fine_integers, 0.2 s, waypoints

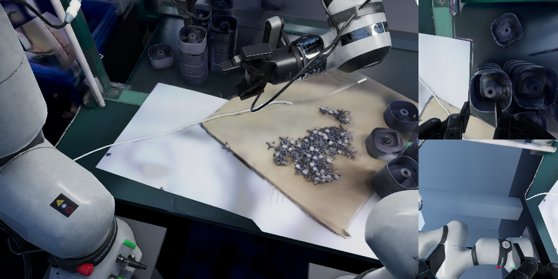R 337 88 253, -51 86 -7, 14 0 -99, 90. L 583 225 230, 0 0 -100, 100 -1 0, 38. Camera -121 -2 725, 54 13 -83, 23 -97 0
33745,8753,25257,-15612,-5319,3101,8960,58341,22464,22989,22312,22037,3,3798

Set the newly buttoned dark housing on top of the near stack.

33788,8725,25248,-15619,-5290,3066,8960,57931,22417,24045,22256,22207,26,3767
